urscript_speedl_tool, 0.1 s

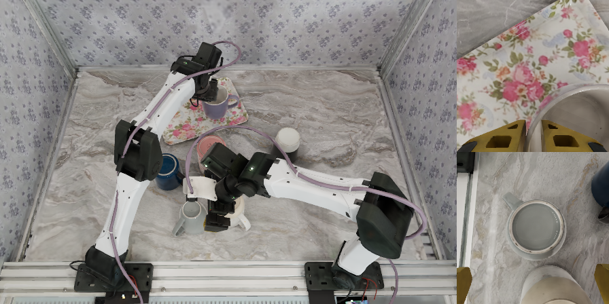R -57 826 315, -52 85 -4, -6 1 100, 93. L -84 849 700, 0 88 48, 99 8 -14, 8. Camera 958, 0 87 50, 100 0 0

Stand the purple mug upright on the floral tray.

speedl(in_tool([0.025, 0.012, 0.008, -0.04, 0.08, 0.00]), a=5) # right
rq_move(0) # right
speedl(in_tool([0.005, 0.002, 0.008, -0.01, 0.04, 0.00]), a=5) # left
rq_move(255) # left
